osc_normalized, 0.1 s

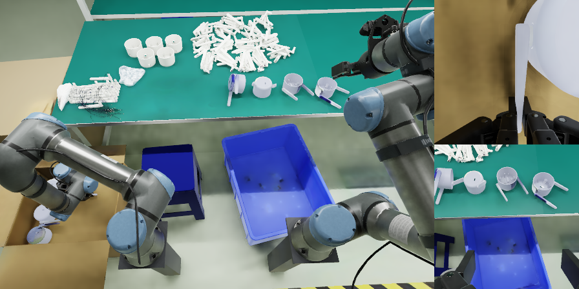R 378 -369 439, 52 0 -85, 0 -100 0, 88. L 341 725 -367, 0 0 -100, 100 4 0, 7. Camera -192 38 1005, 52 -1 -86, -3 -100 -1

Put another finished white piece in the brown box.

[0.000, 0.000, 0.000, 0.000, 0.000, 0.000, -1.00, 0.001, -0.003, -0.005, 0.000, 0.000, 0.000, 1.00]
